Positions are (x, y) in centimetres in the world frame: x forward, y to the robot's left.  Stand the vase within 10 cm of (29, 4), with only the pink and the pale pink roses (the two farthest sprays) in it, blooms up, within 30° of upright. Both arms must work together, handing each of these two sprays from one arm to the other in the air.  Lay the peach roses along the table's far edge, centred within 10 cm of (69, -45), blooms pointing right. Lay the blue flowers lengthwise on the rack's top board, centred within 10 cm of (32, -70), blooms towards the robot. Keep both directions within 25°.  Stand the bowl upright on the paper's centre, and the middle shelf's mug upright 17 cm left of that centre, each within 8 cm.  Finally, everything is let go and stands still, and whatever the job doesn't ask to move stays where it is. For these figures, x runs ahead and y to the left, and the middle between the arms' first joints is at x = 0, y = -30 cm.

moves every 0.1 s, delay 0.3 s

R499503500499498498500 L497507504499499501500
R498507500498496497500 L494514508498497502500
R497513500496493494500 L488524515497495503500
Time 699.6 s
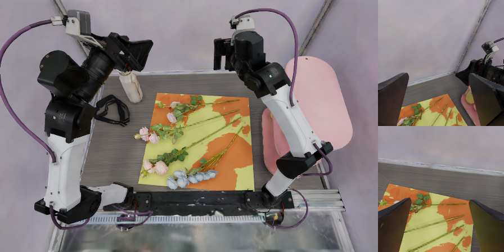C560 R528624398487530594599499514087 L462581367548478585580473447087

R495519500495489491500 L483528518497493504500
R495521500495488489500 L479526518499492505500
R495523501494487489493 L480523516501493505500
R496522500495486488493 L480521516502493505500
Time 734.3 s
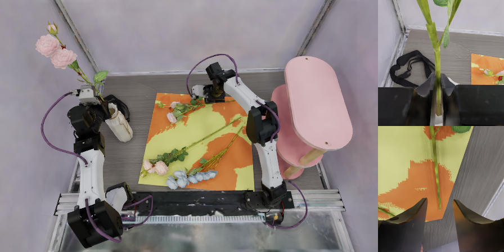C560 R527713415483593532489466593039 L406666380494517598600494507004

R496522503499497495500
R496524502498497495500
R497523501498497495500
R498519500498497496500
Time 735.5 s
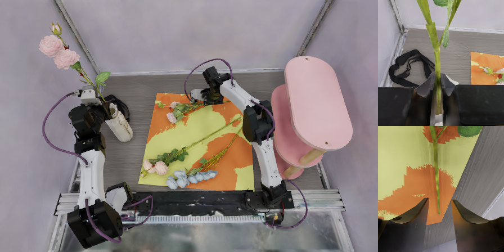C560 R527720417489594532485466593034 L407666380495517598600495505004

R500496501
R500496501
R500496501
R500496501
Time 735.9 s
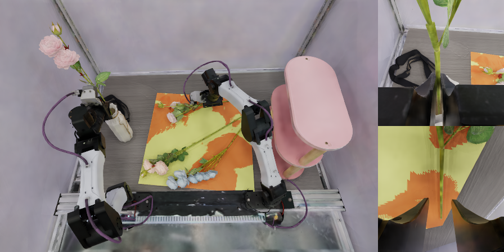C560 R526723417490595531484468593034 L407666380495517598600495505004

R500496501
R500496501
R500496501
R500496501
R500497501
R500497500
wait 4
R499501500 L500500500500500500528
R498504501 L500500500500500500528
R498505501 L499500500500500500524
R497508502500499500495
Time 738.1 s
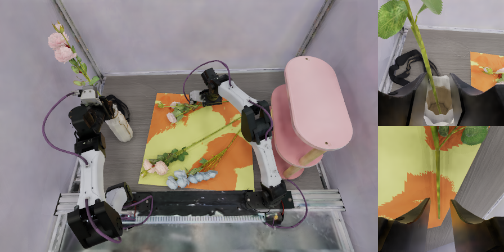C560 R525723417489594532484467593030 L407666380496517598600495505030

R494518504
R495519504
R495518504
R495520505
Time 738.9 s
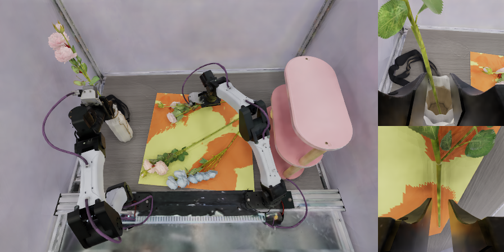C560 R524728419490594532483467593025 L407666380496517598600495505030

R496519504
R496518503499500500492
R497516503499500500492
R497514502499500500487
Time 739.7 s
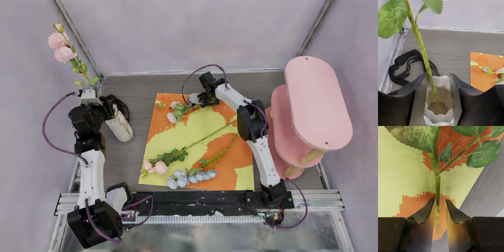C560 R523731420490594532483467593012 L407666380496517598600495505030

R498514500499499500491
R498514500
R498513499
R499513498
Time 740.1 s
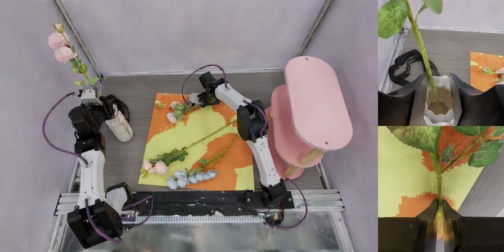C560 R523731420489594532483467593004 L407666380496517598600495505030

R499512497
R500500500500500500497
R500500500
hold
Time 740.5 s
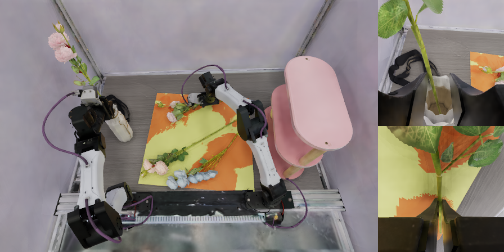C560 R523731421489594533484465592003 L407666380496517598600495505030

hold
R500494499 L501497493
R499487499 L502494486
R492477494500500502497 L504488473500501500513
R486467489499501504497 L507484462500501500513
R484463486499501504497 L507488463498501499509
R471451478500502509497 L515483466499506499500
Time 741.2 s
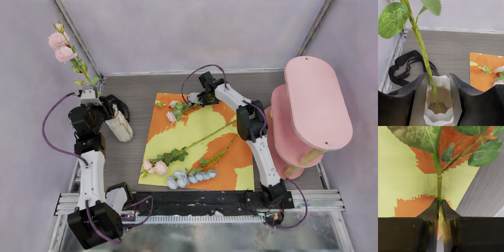C560 R523731422489594534484465592003 L408665379496516599600496505032

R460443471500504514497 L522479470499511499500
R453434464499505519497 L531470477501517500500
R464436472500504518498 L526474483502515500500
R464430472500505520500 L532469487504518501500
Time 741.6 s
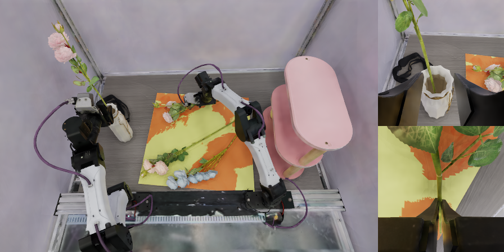C560 R517729418487594532483466593003 L410657368498510599600497502043

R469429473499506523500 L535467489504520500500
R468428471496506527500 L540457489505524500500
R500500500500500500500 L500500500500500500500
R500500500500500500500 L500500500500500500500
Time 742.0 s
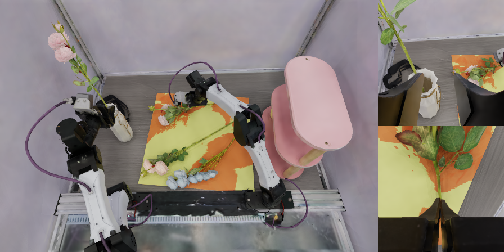C560 R503718410474591531489465593000 L418649364513506599599497487043

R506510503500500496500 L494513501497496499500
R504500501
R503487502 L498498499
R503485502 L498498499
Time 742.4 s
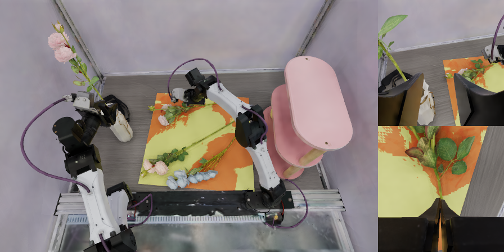C560 R499715408468590530493467594000 L422644363522503598598499478043

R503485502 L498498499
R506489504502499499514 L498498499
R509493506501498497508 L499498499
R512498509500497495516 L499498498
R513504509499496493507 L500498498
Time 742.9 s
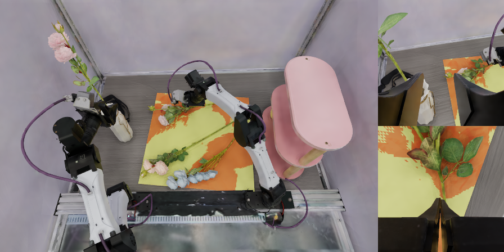C560 R499717408469591529493468594000 L422645363521503598598499479043

R516513507497496491507 L501497499
R519517503495496490500 L501498499
R518514501495497491500
R514507500497497494500
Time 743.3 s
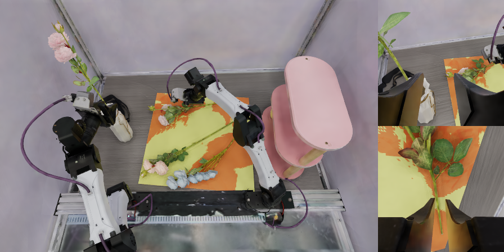C560 R499715411469590530490465593016 L421645363520504598598499480043

R513505500497498494506
R513504501497498495506
R513506503497498494500
R514508501497498494500
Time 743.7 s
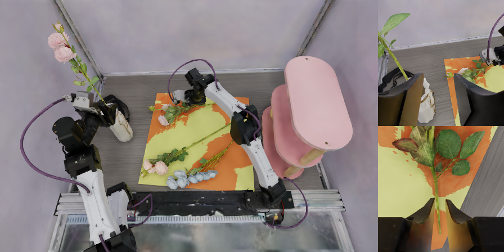C560 R502719412474593527485469594017 L421644363520503598598499480043

R513507499497498495500
R511505497497499496500
R509502497498499497500
R509502497498500497500
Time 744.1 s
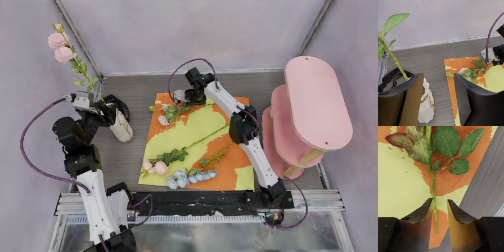C560 R503720414476593526482469594021 L421644363520503598598499480043

R508502498498500498500
R508502498498500498500
R508502498498500498500
R506501498
R503501498
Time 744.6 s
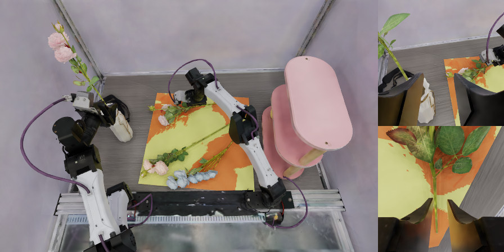C560 R504721414477594525481470594021 L421644363520503598598499480043

hold
hold
hold
hold
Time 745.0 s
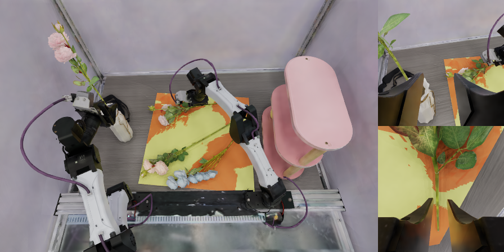C560 R506721413479595524481472594021 L421644363520503598598499480043

R499503500
R499506500499500500500
R499508500
R498511500
R498513501498500500500
R498513501
R498515501498500500495
R497512502499500500495
R496507503
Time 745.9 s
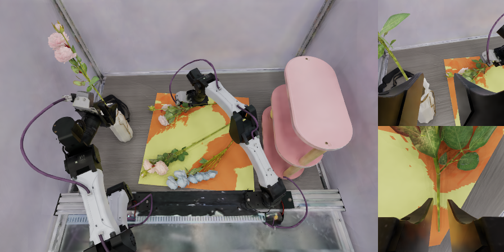C560 R506723413479595523480473594021 L421644363520503598598499480043

R495507504
R495507505
R494506506
R493506507
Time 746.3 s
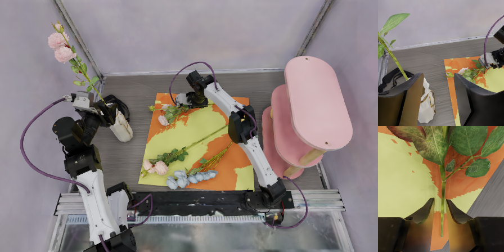C560 R506727413481596520480476595017 L421644363520503598598499480043

R493507508502500502500
R493507507
R493506507502500502500
R493502507503500503500
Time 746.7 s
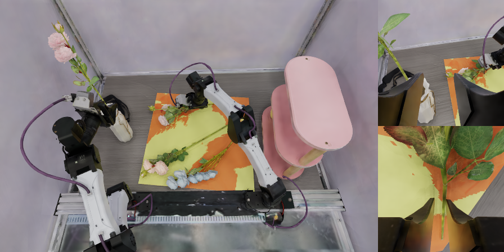C560 R506729413481596520480476595017 L421644363520503598598499480043

R492500508503500503500
R492501508503500503500
R492503507503500503500
R493504507503500503500
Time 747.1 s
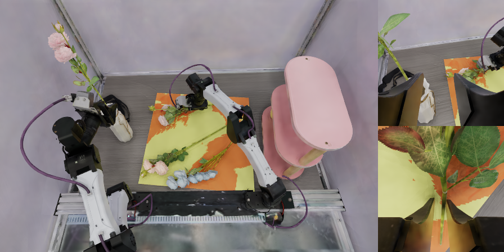C560 R506732413482596519480477595017 L421644363520503598598499480043

R493505507503500503500
R493507506
R494507504501500502492
R495507503501500501492
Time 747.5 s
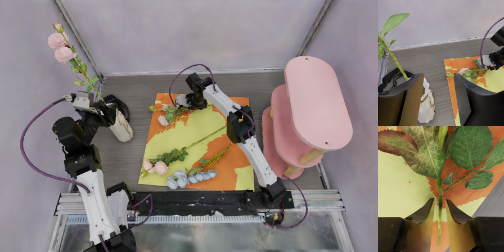C560 R505732414481596520480476595017 L421644363520503598598499480043

R496507503501500501494
R495506503
R496506503501500501491
R496506503501500501491
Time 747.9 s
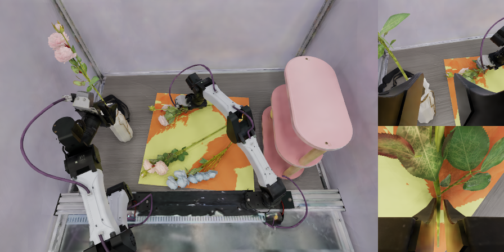C560 R505732414480596521480475595009 L421644363520503598598499480043

R497506503500500501495
R498506502
R498505502
R500500500500500500497
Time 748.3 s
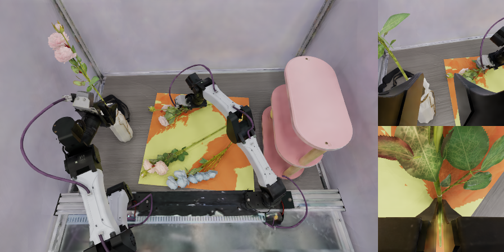C560 R505732415480596522480474595004 L421644363520503598598499480043

R500500500
hold
hold
R500497499 L502497500500502500500
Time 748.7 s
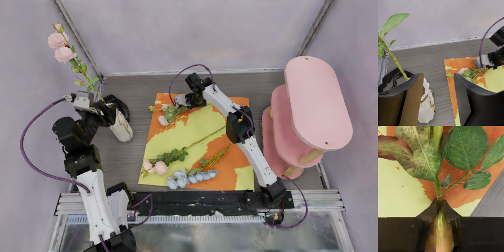C560 R504732416480595522480474594004 L421644363520503598598499480043

R500495499500500502497 L505494501500503500500
R500487498499500504497 L511486501500507500500
R500481496498500505497 L516478502500510499500
R492469490498500509497 L520471503500514499500
R484457485498501513497 L523472502499515499500
R476447479497501517497 L522479502497515498500
R468437476498502520497 L521483500497514498500
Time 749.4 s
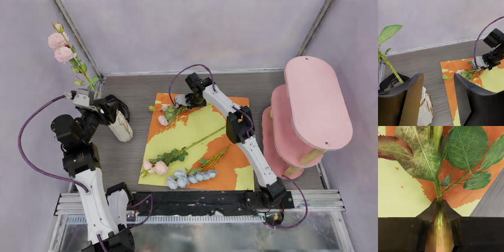C560 R504732416480595523481473594004 L424640363526501597597500474043

R465430476499503522497 L518486500496512498500
R470438480500503518497 L513492499496509498500
R470436480500503519497 L513490499496509498500
R472436482500503520497 L514490499496509498500
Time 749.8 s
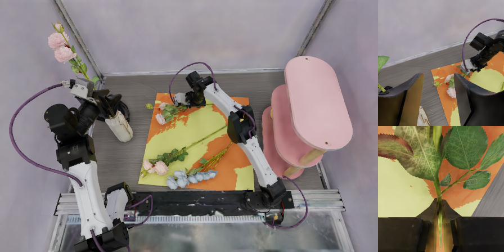C560 R501727413472594519484475596004 L430631364539500592592502461043

R472432481499504522497 L516486500496510498500
R477437485500503519497 L512490500496508498500
R476432484501502521497 L512491500496508498500
R475430482500502523497 L513490500496508498500
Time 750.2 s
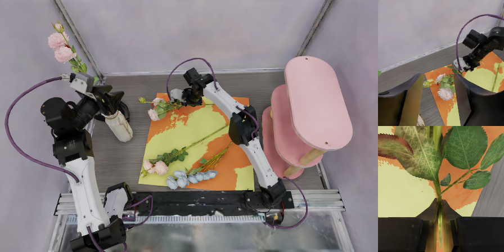C560 R494718408461590518489476597004 L434627364547500588588502453043

R475426481500502525497 L515486500496510498500
R478433485501502521497 L512490500496507498500
R478430485501501522497 L511491500495508498500
R477429483500501523497 L513491499495508498500
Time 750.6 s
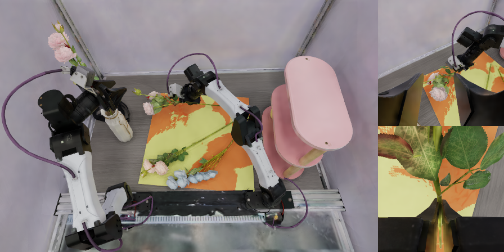C560 R490709405450585517495478597004 L438622365555500584584502445043

R477428481499501525497 L515487499495510498500
R476421479499501527497 L516485499496511498500
R481429483501500522497 L511492499495508498500
R480426483501500523497 L512492499495508498500
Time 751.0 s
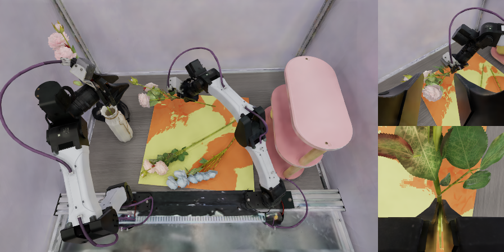C560 R485699403439577517501479598004 L441617365562499579579503439043

R481429483500500523497 L513492498494508498500
R481424481499499525497 L515488498495509498500
R485432482500499521497 L511491497495507498500
R485426482501499523497 L510493498495507498500
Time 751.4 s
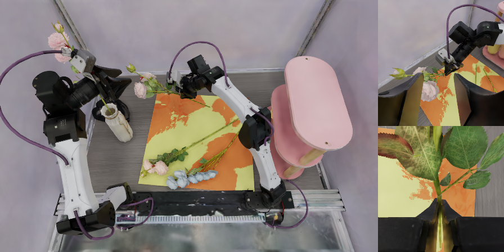C560 R481688400428567517507482598004 L445613366568500573573503432043

R486426481501499523497 L510495499494507498500
R486421480500498525497 L510493499494507498500
R489429482501498521497 L508495497495505498500
R489425482501498522497 L506498497494503498500
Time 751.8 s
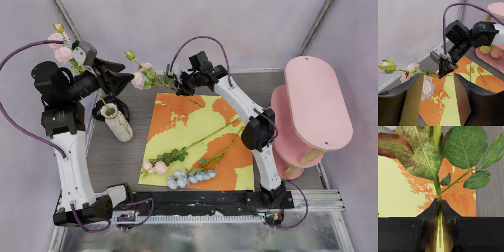C560 R477679398419556516511487599004 L448609367574500568568503426043

R491424481501498522497 L505500497494503498500
R490419478500497524497 L504500498494502498500
R494428479501497520497 L502502498494501498500
R494424477502497522497 L501504499494501498500
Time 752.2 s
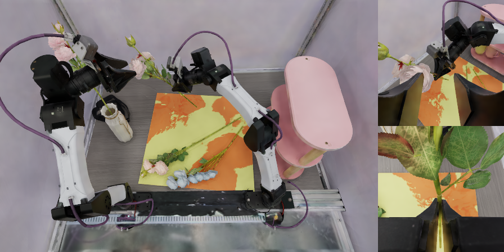C560 R473669397412545516513491599003 L451606367577500564564503423043

R494422476502496522497 L500504498494500498500
R492419471501496524497 L500504499495500498500
R494426474503496520497 L500503499495500498500
R494425470504495520497 L500503499495500498500
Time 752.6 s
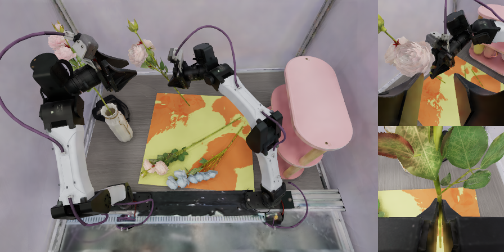C560 R471658395406532515515497599003 L451605367578500563563503422043

R493422467504495521497 L500502500496500498500
R496432471504495517497
R500440473504496514497
R500440472505496514497
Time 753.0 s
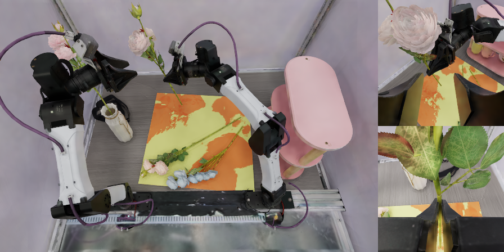C560 R467648392403519513514501599003 L451606367578501563563499422043

R500437471505496515497
R498434467505496516497
R499435467505496516497
R501440469505497515497
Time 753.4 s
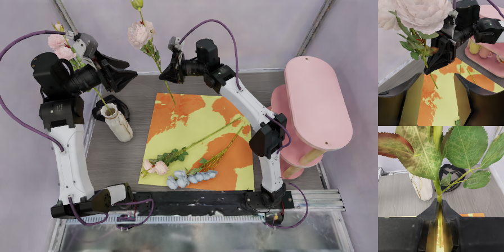C560 R465641389401511511512504599003 L452606367578501562562497422043

R504446473505497513497
R506450476505498511497
R506453477505498510497
R506454477505498510497
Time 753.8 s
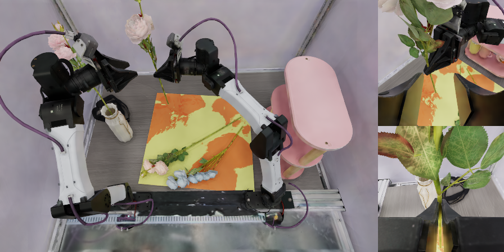C560 R462633385400502509509505599003 L452606367578501562562497422043

R506453476505498510497
R507453476505499510497
R508454477505499509497
R509457479505499508497
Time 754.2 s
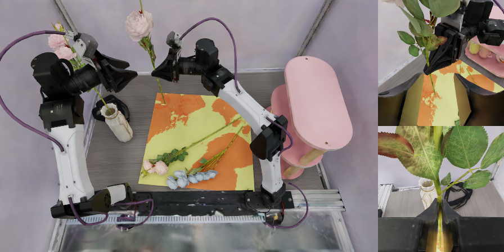C560 R460630383400498508508505600003 L452606367578501562562497422043

R510459481505499508497
R511460482505500507497
R511461482506500507497
R511462483505500507497
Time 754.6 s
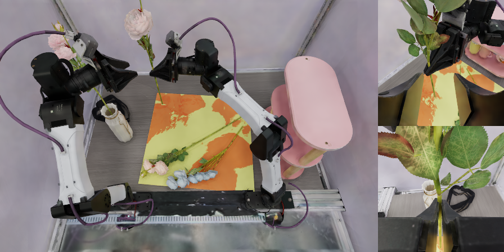C560 R460629382400495507507506600003 L452606367578501562562497422043

R511462482505500507497
R510464483505500506497
R508472487505500505497
R504485493503500503497
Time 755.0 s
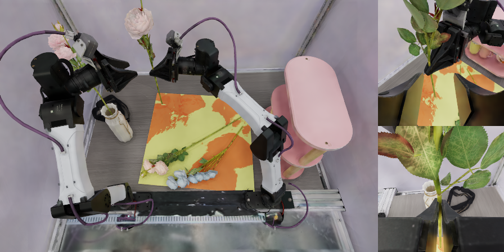C560 R460627381400494507506506600003 L452606367578501562562497422043

hold
R497511506497500498497
R496515507496500497497
R496514507497500497497
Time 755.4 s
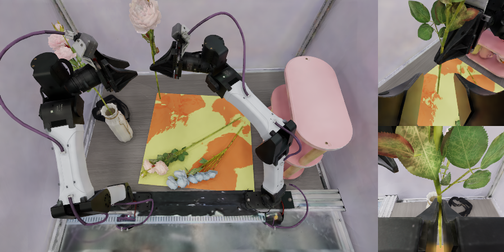C560 R463615376401486505505499600003 L452606367578501562562497422043

R496513506497500497497
R496513506497500497497
R497511505498500498497
R499506503
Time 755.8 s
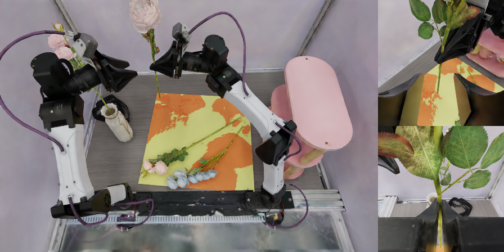C560 R463615376401486505505499600003 L452606367578501562562497422043

hold
R502497499
R501497499
R501497498
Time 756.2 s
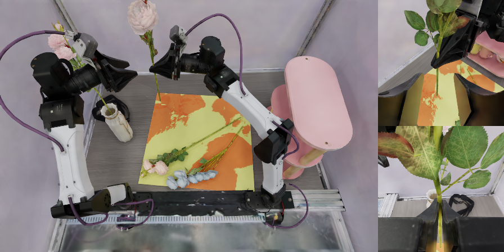C560 R462619377401489506505502600003 L452606367578501562562497422043

R501497498
R501497498
R501497499
R501497499
R501497499 L504500503500500503500
R501497499 L509500506500500505500
R501497499 L520499514500499510495
R501497499 L526496518501498513495
R501497499 L519497514501496511500
R501497499 L513502515500494510495
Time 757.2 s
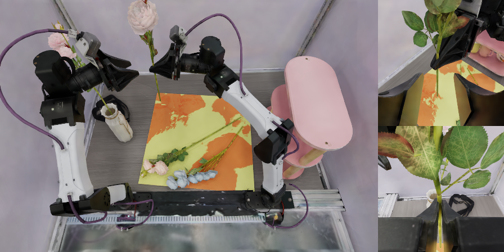C560 R462619377401489506505502600003 L454607368579503561561499421043

R500498499 L509506514498493509495
R501497499 L511501514500494508500
R501497499 L510500509500495506500
R501498499 L505502508500495504500
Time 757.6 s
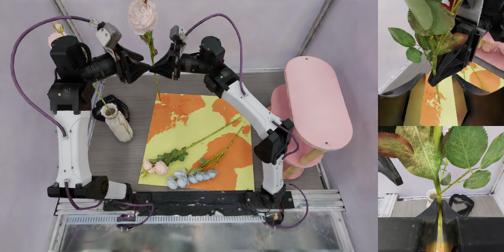C560 R462619377401489506505502600003 L462606373580510559559505419036

R500498499 L503499506500495502500
R501498499 L503496505501496502500
R501498499 L504495505502497501500
R501498499 L504494505502497501500
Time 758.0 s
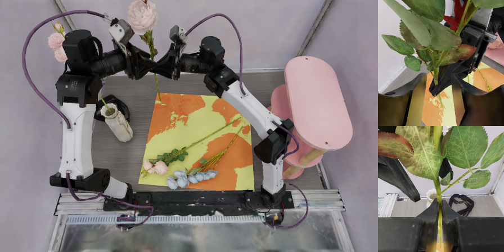C560 R462619377401489506505502600003 L467608377578515560560507420034

R500498499 L504494504502498501500
R501498499 L505494505502498500500
R501498499 L504494504
R500499499 L503495503
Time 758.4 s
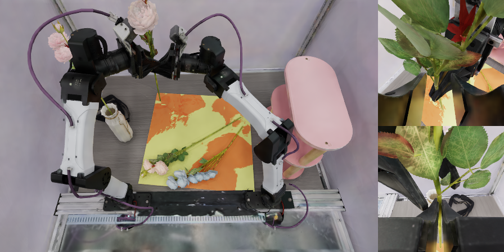C560 R462619377401489506505502600003 L468609379578516561561508421034

R500499498 L502495502
R499499498 L502495501
R499499498 L502495501
R499499498 L502495501502499500466
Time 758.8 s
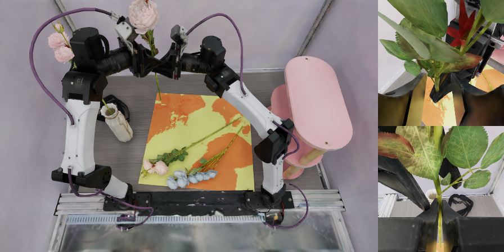C560 R462619378401489506506502600003 L469608380577516562561508421034

R499499498 L501495501501499500466
L500495500501499500479
L500495498
R498502500 L499497498
